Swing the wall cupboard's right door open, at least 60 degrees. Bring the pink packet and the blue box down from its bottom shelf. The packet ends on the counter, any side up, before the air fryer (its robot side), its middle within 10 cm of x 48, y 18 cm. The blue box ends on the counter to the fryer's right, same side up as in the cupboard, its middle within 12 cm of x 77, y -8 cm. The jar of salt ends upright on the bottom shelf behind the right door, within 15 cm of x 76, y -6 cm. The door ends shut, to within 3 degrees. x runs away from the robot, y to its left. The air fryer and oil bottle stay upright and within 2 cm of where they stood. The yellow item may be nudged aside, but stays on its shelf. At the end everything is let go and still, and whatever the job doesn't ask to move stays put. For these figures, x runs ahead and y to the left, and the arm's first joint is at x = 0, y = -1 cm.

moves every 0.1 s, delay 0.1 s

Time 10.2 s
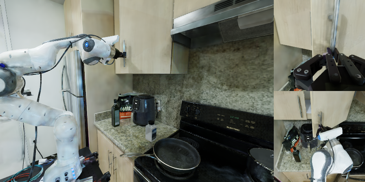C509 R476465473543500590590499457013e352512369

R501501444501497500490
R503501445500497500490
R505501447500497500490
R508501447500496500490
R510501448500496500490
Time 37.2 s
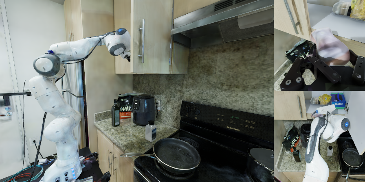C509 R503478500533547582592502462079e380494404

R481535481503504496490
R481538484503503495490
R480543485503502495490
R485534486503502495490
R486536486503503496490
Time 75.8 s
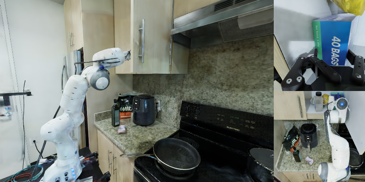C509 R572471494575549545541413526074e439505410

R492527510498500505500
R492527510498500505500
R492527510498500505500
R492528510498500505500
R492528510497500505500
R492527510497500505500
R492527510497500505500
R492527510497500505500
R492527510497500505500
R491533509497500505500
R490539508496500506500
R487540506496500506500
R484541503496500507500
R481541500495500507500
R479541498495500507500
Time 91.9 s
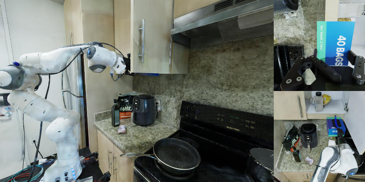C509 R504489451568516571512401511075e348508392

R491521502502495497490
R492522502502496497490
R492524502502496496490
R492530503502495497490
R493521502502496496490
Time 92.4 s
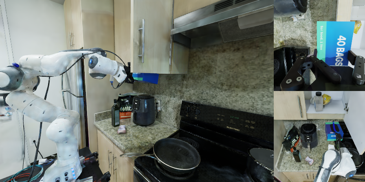C509 R504504452565519573514402514075e347509390

R494522502502497496490
R496523504502497496490
R497529505502497497490
R498520503502498497490
R501522504502498497490
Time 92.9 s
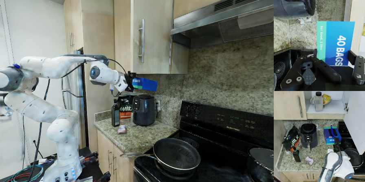C509 R503519453562522575515402516075e348509388

R505523506502498496490
R507529508501498497490
R507521507501499497490
R509522509501499497490
R512523511501500497490
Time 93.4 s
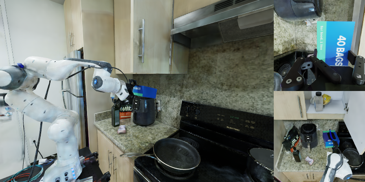C509 R504532455560524576516403518075e351507387

R513528513501500497490
R512520510501500497490
R514522512
R516522515501501497490
R518526518500501497490
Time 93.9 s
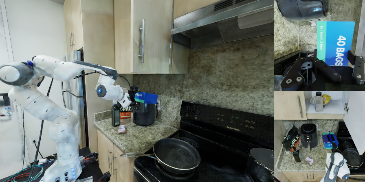C509 R507545458560525576517403518075e358502389

R515518516
R519519517
R523518518501501497490
R527520520501501496490
R525512517501501496490
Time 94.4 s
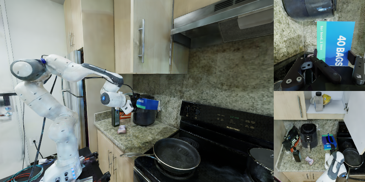C509 R510559463560527576518404520075e368497393

R527514518501501496490
R529515519502501496490
R531520521502502496490
R527513517502501496490
R529515518501501496490
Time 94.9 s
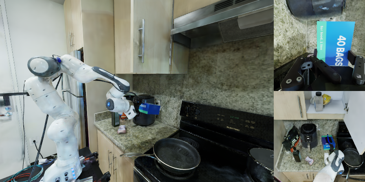C509 R516571469560529575520404521075e381493399

R531517519501502496490
R533520521501502495490
R528514518502502495490
R529517518502502496490
R531519518501502496490
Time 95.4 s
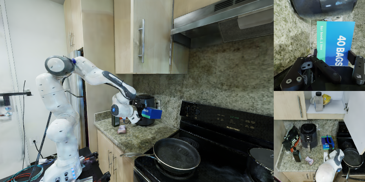C509 R522582474560530574521405522075e396492404

R533522520501502496490
R528515517501502495490
R530518518501502495490
R531520519501503495490
R533524521501503496490
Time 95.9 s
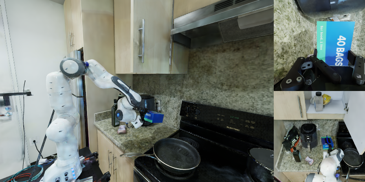C509 R527594480560532573522405523075e410493408

R528516517501502496490
R529519517501502496490
R531521517501503495490
R530519516501503495490
R530524517501503495490
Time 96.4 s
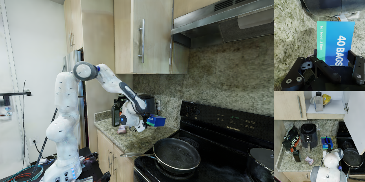C509 R533605485561532573523405523075e424497411

R529524517501503495490
R527520516501503495490
R524517514500503495490
R522513512500503495490
R519509511500502495490
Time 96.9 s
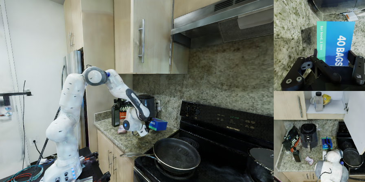C509 R539617489562532572523405522075e436503414

R517505510500502495490
R515501509500502495490
R513500507501502495490
R511499507501502495490
R510501505500502495490
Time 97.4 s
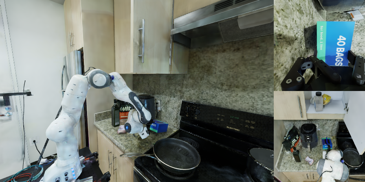C509 R541621490562532572523405522075e441507415

R509503504500502496490
R508503503499502496490
R508503502499502497490
R508502502499502497490
R507502501499502497490
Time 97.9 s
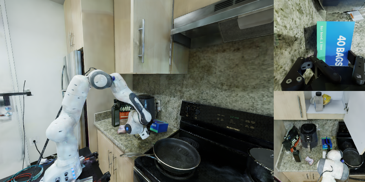C509 R542622491562530572522405521075e442508415

R507502501499502497490
R507502501499502497490
R506501501499502498490
R505500501
R503500501
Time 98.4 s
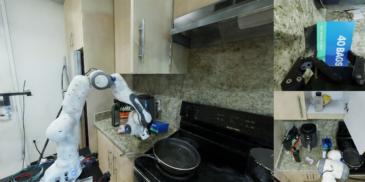C509 R543623491564529571521404521075e443508415

hold
hold
hold
hold
hold
R499500499500500500514
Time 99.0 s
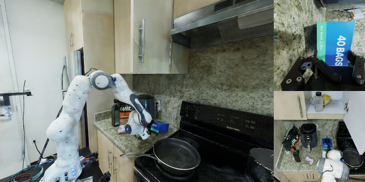C509 R544623492564529571520404521075e443509416

R499500499500500500513
R499500499500500500513
R499500499500500500507
hold
hold
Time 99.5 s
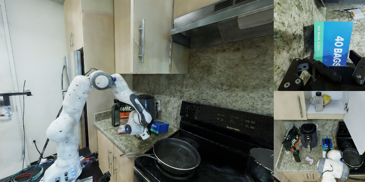C509 R544623492564529571520404522088e444509416

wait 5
R499505500499500501500
R499511500498500502500
R500516501497500503500
R501520502496500504500
R502518502496500504500
R504515502496500503500
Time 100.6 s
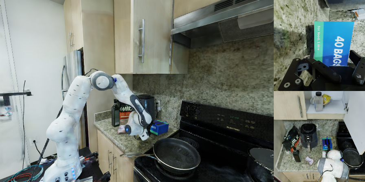C509 R543627491564533570522405524088e444509416

R502512499496500503500
R500509496495500504500
R495507491494500504500
R491505487494500505500
R485499482494500505500
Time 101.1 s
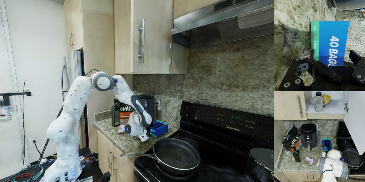C509 R542631489562539568527408528088e445510416

R479493478495499505500
R472479472497499503500
R467468468500499501500
R464459464
R462454463503499500500
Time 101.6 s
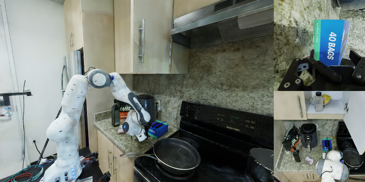C509 R536629482562544565529410533088e439506414

R469463473503499500500
R477474484503499500500
R484485493503498500500
R489493499503498501500
R492496500503498501500
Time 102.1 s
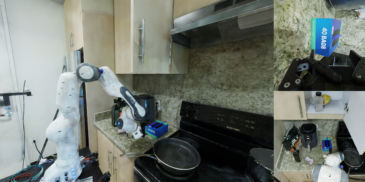C509 R529619474563544565528410533088e426498411

R494496501503498501500
R495496500503499501500
R497495500
R498496500
R499497500
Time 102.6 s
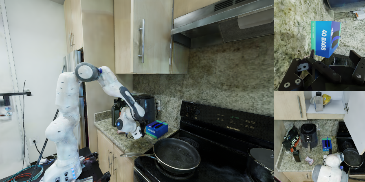C509 R528619474561543567529409531088e426498410

hold
hold
hold
hold
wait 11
R496492492502500502460
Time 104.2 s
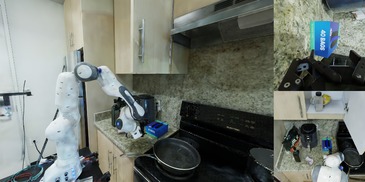C509 R527618474561542567529409531088e424497410

R490482484504500504460
R482465471508500506460
R474450461510501508470
R468438453512502509480
R464433449513502510490
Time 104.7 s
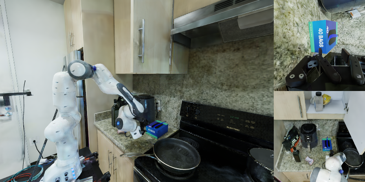C509 R525612467557543570536410525049e417495407

R470448464510502507500
R470449463511502507500
R470450462513501509500
R473445452514500512500
R476440445515501513500
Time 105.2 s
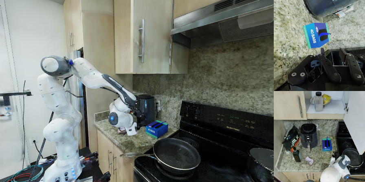C509 R517594451552540575548413513044e393492402

R479439443516501514500
R481440443516500514500
R484442443516499515500
R489443442516499516500
R494443441516499516500
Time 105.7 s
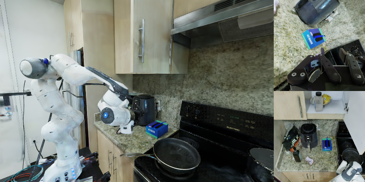C509 R509574428544535583564423498044e378494399

R498443440515499516500
R500445440515499517500
R502447438515498517500
R504449437515497517500
R505450435514497517500
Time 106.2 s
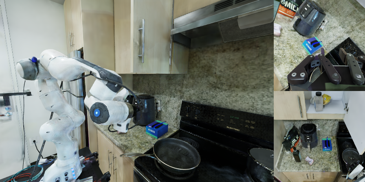C509 R505553407537525589578440484044e379494397

R506450435514497518500
R507449435513496518500
R507445440513496518500
R508441444512495518500
R510434455511495517500
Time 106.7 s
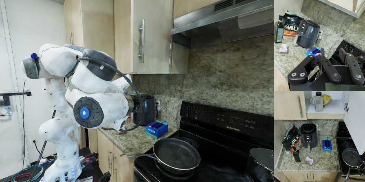C509 R502533385530514594590462477044e391492391

R512427463511495516500
R513423475510495514500
R512421483509495513500
R512420491508495512500
R511419496507495512500
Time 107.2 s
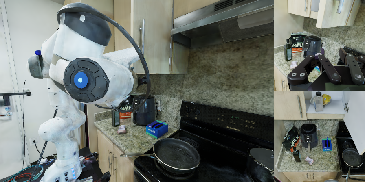C509 R502506375523505597596485478044e402493387

R511419499506495511500
R511419501505495510500
R511420504503496507500
R512422507501497504500
R511446505
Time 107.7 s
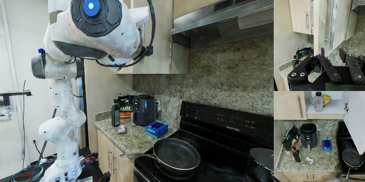C509 R503476377518499598598499482044e406493386

R510469502
R510488498
R510495496
R509496496
R508495497
